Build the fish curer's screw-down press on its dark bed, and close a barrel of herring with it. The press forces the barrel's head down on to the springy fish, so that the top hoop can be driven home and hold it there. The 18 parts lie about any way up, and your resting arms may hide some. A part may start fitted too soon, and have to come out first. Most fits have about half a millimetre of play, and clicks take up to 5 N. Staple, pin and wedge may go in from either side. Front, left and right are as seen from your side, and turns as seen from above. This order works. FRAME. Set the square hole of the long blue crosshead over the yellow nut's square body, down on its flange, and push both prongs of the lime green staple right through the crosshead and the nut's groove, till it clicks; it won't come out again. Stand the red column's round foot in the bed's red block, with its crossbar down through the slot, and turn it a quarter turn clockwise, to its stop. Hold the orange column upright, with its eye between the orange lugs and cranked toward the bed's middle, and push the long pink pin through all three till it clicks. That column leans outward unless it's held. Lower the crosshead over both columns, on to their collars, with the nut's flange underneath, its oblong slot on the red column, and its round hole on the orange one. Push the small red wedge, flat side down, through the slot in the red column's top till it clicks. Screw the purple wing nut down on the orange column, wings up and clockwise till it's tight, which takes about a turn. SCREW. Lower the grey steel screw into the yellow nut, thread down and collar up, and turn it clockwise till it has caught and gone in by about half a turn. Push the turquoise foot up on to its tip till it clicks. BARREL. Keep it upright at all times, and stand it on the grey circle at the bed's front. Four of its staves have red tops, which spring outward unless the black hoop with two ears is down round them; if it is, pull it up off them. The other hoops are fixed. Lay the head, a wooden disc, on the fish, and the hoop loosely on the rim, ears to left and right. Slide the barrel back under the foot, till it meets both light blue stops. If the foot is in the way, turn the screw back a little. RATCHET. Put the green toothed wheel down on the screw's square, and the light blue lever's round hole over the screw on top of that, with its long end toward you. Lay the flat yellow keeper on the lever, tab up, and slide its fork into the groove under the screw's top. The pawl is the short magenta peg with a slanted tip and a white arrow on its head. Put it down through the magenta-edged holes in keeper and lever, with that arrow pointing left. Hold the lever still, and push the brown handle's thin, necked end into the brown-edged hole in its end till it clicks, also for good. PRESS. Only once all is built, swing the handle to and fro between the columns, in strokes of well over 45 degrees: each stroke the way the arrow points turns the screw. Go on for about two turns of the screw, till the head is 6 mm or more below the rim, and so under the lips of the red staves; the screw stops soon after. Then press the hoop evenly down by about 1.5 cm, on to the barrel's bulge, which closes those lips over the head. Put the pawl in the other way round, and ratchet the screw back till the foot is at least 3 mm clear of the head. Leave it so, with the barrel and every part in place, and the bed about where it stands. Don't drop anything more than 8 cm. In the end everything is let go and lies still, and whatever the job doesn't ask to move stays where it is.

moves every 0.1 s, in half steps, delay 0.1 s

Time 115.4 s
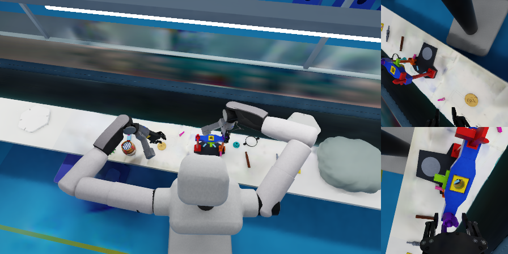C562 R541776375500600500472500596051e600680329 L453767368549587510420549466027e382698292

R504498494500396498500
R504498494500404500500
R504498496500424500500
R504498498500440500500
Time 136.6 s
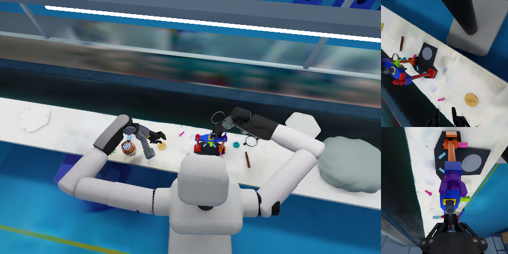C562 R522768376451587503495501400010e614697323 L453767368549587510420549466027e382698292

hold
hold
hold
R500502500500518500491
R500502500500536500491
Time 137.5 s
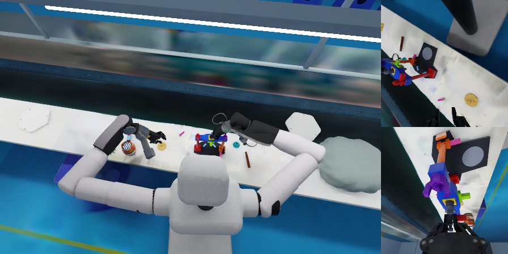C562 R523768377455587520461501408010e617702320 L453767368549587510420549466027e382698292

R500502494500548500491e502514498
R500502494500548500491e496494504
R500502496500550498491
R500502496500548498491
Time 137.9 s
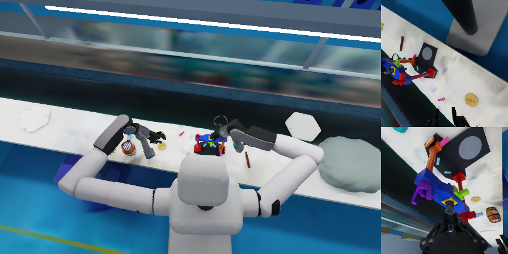C562 R523769377466587536427500431010e616705320 L453767368549587510420549466027e382698292

R498502496502546498491
R498502496502546498491
R498500494500544500491
R498500496500542500491
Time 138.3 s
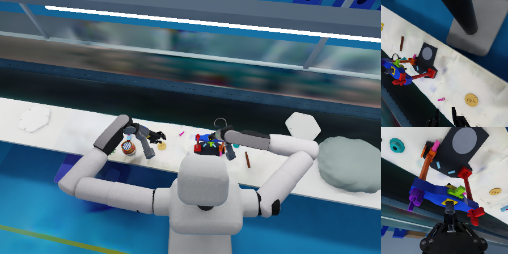C562 R523769376479587545410500457010e613704324 L453767368549587510420549466027e382698292

R498502496500524500491
R496500496
hold
hold
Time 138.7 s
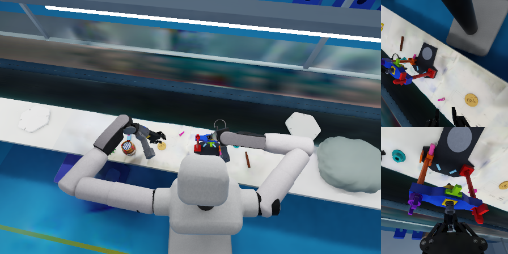C562 R523769376486587548404500471010e610704327 L453767368549587510420549466027e382698292

hold
R498500498500500500514
R498500500500500500513
R500500500500500500511
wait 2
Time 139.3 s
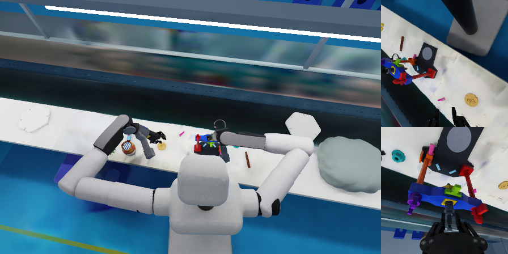C562 R523769376486587548404500471021e610704327 L453767368549587510420549466027e382698292

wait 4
R500500500500482500500
R500500500500464500500
R504500502500452500500
R506498504500446500500
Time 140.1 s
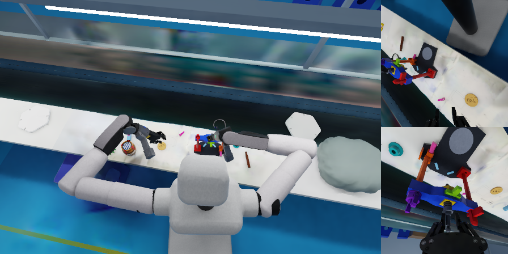C562 R521769375474587543415500448021e613704324 L453767368549587510420549466027e382698292

R508500504500446500500
R508502504500446500500
R508502502498446500500
R508502502498444498500
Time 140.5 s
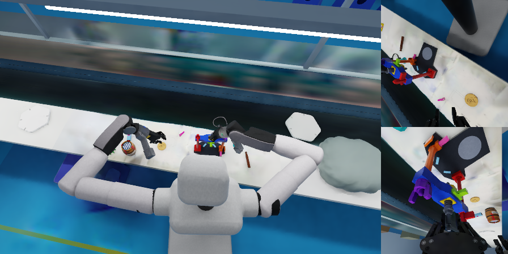C562 R522769375459586530442501418021e617705319 L453767368549587510420549466027e382698292

R506502502498440498500e496458502
R508502502500434498500e489444511
R512500503500428496500e481446519
R512500501500428496500e471456527
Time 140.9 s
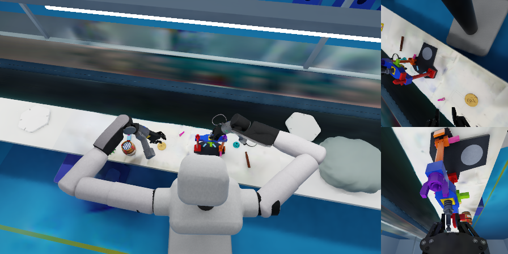C562 R521769375451586514473501404021e617701320 L453767368549587510420549466027e382698292

R510502503500438496500
R506500508500448496500
R502500506502460498500
R502500506502470498500
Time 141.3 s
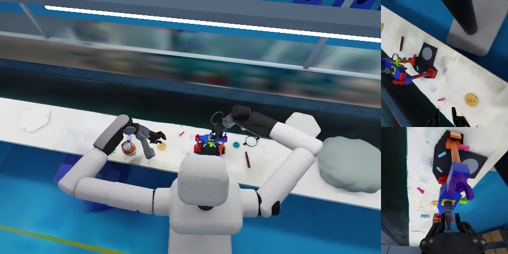C562 R523769375451587492516501401021e611695325 L453767368549587510420549466027e382698292

R502500504500484500500e481476511
R500498506e488476505
R504498506502500498479
R500498504502500498479
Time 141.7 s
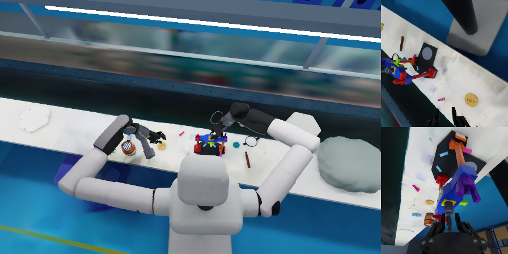C562 R523769375452587487526501404013e608693327 L453767368549587510420549466027e382698292

R500498502500500500488
R500498502500500500491
R500498502500500500491
R500498502500500500491
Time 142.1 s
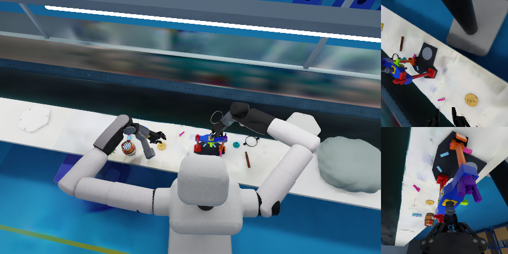C562 R523769375452587488526501404010e608692327 L453767368549587510420549466027e382698292

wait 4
R500500500500518500491
R500502500500536500491
R500500496500544500491
R500500494500546500491
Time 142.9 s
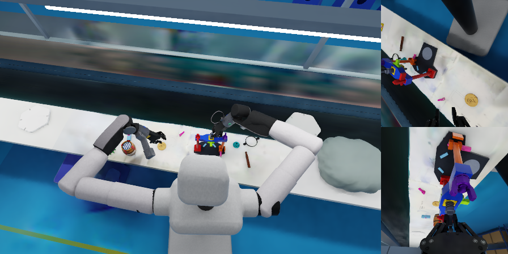C562 R523769376451587496509501400010e611693325 L453767368549587510420549466027e382698292

R500500492500546500491
R500502492500546500491
R498502494500544502491
R498502494500544502491
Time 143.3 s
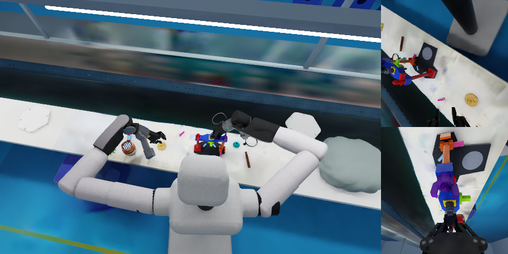C562 R523769376453587513474501403010e616696321 L453767368549587510420549466027e382698292

R498502494500546500491
R496502492500546500491
R496502492500544500491e500508502
R498502494500544500491e494494506
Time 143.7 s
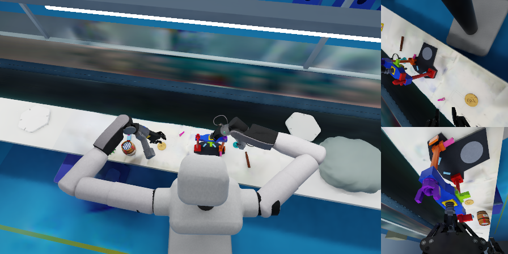C562 R523769376461587530439500421010e617702320 L453767368549587510420549466027e382698292

R498500498502544500491
R496500496502546500491
R496500496502546498491
R496500494502544498491
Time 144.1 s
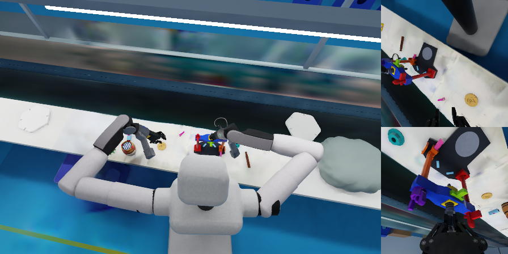C562 R523770376472587541417500444010e615701322 L453767368549587510420549466027e382698292

R496500496500540500491
R494500496500538500492
R496500498502522498492
R494500496
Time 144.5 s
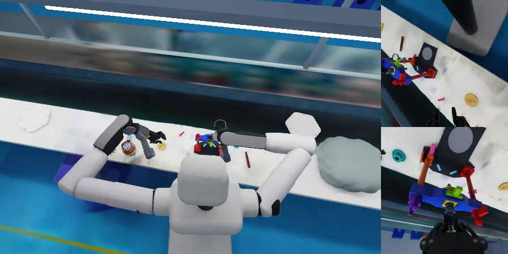C562 R523770376486587548404501471010e610700327 L453767368549587510420549466027e382698292

hold
hold
hold
R498500498500498502519
R498500498500498502519
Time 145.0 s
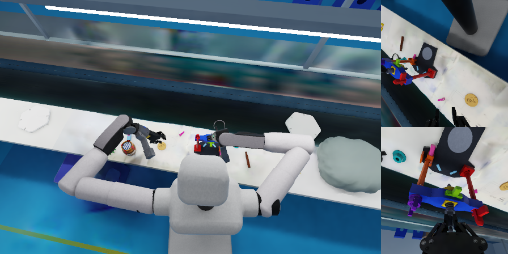C562 R523770376486587548404501471011e609700328 L453767368549587510420549466027e382698292

R500500498498500500516
R502504498
hold
hold
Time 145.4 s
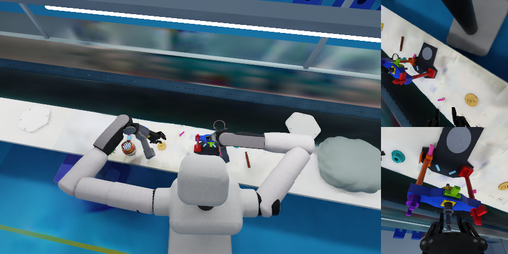C562 R522769376486587548405501470027e609700328 L453767368549587510420549466027e382698292

hold
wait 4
R502492496
R502484492
R505456482
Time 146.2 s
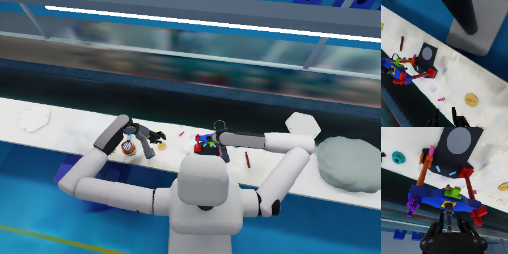C562 R523769375486587547404501471027e609699327 L453767368549587510420549466027e382698292

R508434470502500502500e517444475
R518436495501510520513e540458452
R527450527498522536513
R536466540494528542509
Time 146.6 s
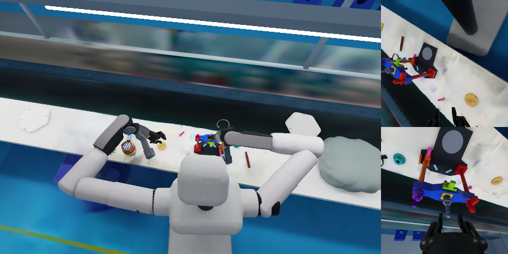C562 R524760372480586546404491474034e614694321 L453767368549587510420549466027e382698292

R534472542492528542500
R536478538490528543500
R536476540490530545500
R536478540492530542500
